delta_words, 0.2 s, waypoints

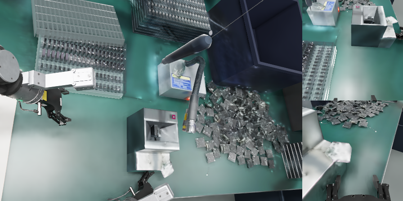R 463 831 27, 78 44 44, 50 -2 -87, 68. L 119 718 225, 64 76 8, 13 0 -99, 70. Camera 860, 45 83 33, 88 -47 0

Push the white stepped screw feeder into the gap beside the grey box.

R left 7 up 8 away 22 tipaway 1 ccw 1 open 3 L right 0
